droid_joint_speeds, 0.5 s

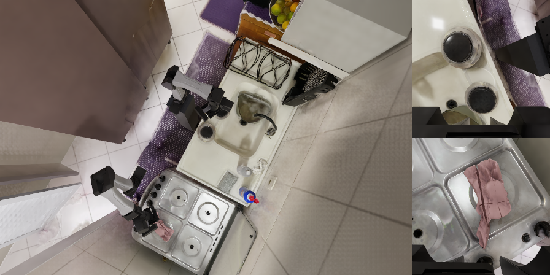R joints -33 68 31 -27 -2 -4, 188 -429 96, 39 -21 -90, -48 -88 0, 61. L joints 4 86 81 -88 10 118, 261 335 244, -3 -18 -98, -91 40 -5, 34. Camera 345 42 1466, -5 9 -99, 89 46 0

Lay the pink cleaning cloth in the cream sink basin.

[-0.04, 0.39, -0.33, 1.04, -0.06, -0.05, 0.19, 0.00, 0.00, 0.00, 0.00, 0.00, 0.00, 0.53]
